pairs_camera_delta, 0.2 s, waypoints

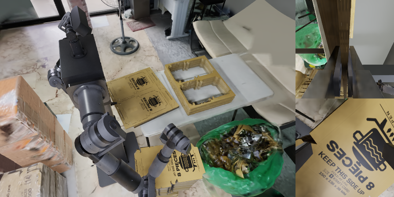R 169 284 1015, 26 51 82, 82 33 -46, 80. L -262 42 1481, 100 -5 4, 0 -60 -80, 4. Camera 1238, 0 -60 -80

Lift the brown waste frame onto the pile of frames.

R: position x=+0 y=+0 z=+0 | L: position x=+14 y=+31 z=-26 rotation rx=+0.0 ry=-0.8 rz=-1.1 grip=-4
